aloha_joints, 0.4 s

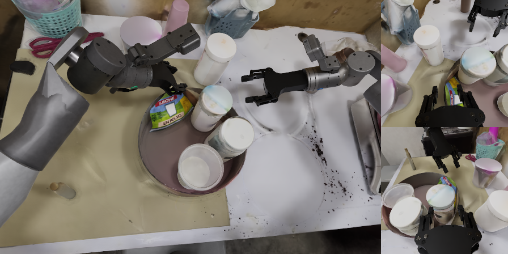R joints 61 48 -75 -71 53 -3 65, 466 -95 188, 0 92 -38, 100 -1 -1, 54. L joints -45 48 47 -99 -36 45 -37, 499 82 175, 37 -66 -66, -90 -44 -5, 43. Camera 161 197 695, 36 -23 -90, -10 -97 21
[-0.779, 0.833, 0.816, -1.724, -0.637, 0.777, -0.646, 0.59, 1.063, 0.841, -1.302, -1.233, 0.923, -0.057, 1.134, 0.75]

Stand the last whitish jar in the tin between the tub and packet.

[-1.034, 0.514, 0.916, -1.155, -0.486, 0.532, -0.959, 0.71, 1.162, 0.766, -1.312, -1.090, 0.868, 0.141, 1.010, 0.74]
